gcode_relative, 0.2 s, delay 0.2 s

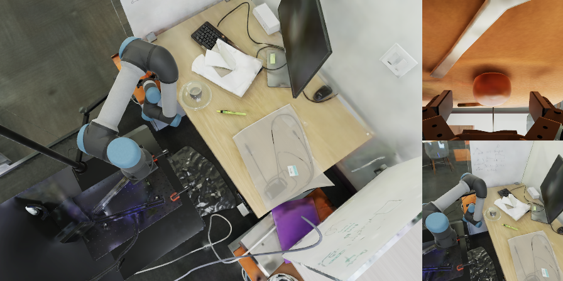R 317 506 -128, 18 81 -56, -97 22 0, 76. Camera 104 -432 1309, 19 24 -95, 79 -61 0

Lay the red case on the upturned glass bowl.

G91 G1 X0.2 Y-0.9 Z0.9 A0.0 B0.0 C0.0 S7.0
